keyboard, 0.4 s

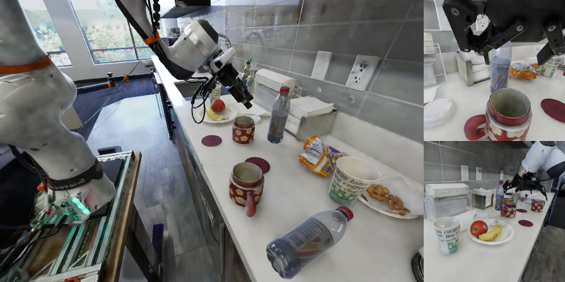R 142 247 618, 66 73 -19, -24 -4 -97, 88. Camera 412, -2 56 83, 100 4 0

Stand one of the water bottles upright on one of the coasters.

> d18 f1 s2 e1 l3
